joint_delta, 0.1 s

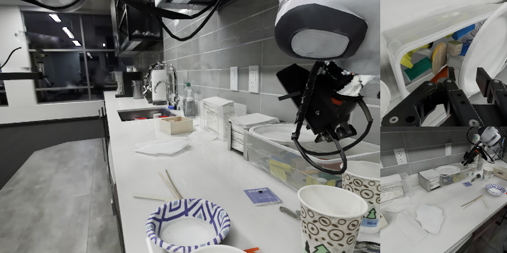R joints -22 36 -16 -81 58 114 -31, 708 -298 158, 50 46 -73, 32 69 65, 34. Camera 142 -521 302, 63 74 -22, 76 -65 -4

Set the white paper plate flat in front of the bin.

R485547509568509476522501
